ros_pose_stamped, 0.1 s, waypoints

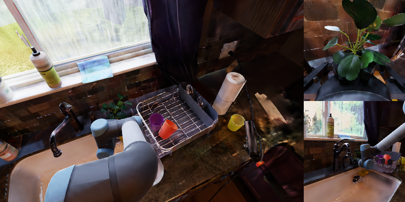R 757 -34 36, 88 -39 -27, -41 -91 -1, 71. Camera 151 -1 861, 58 -26 -77, -41 -91 0
pose: {position: {x: 0.7567, y: -0.0345, z: 0.0362}, orientation: {x: 0.780, y: -0.170, z: 0.589, w: 0.124}}
gripper: {position: 0.0714}

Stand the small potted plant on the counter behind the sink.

pose: {position: {x: 0.7565, y: -0.0345, z: 0.0340}, orientation: {x: 0.781, y: -0.165, z: 0.590, w: 0.123}}
gripper: {position: 0.0850}
